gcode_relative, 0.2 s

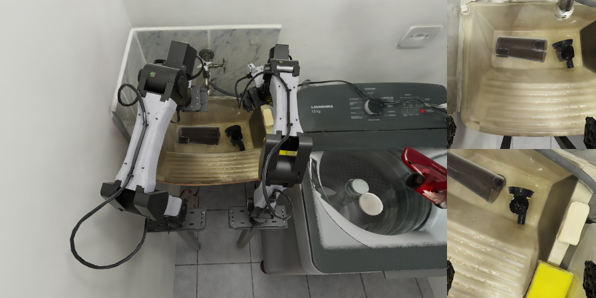R 358 -149 411, 36 18 -92, 40 -92 -3, 94. L 274 87 511, 47 0 -88, 0 -100 0, 94. Camera -184 -5 1088, 47 -3 -88, -3 -100 1

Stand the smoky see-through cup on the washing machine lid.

T1 G91 G1 X13.0 Y11.0 Z-21.3 A0.3 B0.0 C5.2 S94.0
